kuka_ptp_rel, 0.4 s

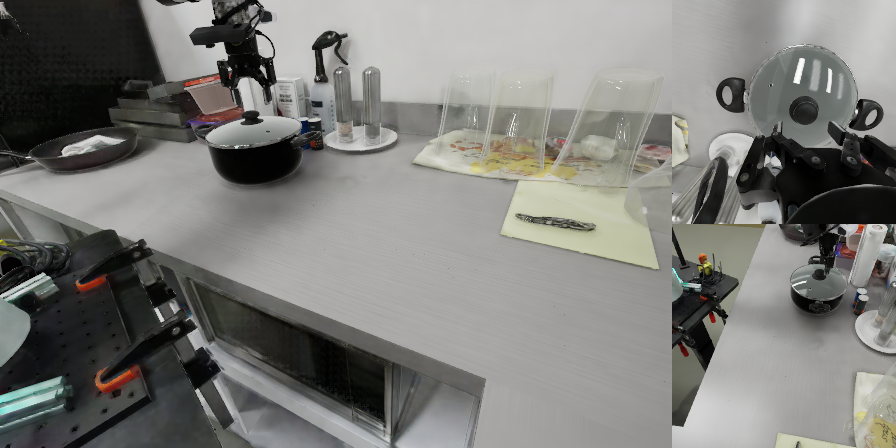R joints 22 33 12 -97 -10 130 4, 574 356 173, -1 0 -100, -56 83 1, 80. Camera 192 -449 350, 51 67 -54, 76 -64 -8

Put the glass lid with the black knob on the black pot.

PTP_REL {A1 0.07, A2 -3.99, A3 0.21, A4 2.90, A5 1.38, A6 -6.87, A7 -0.79}
GRIP(80.0)
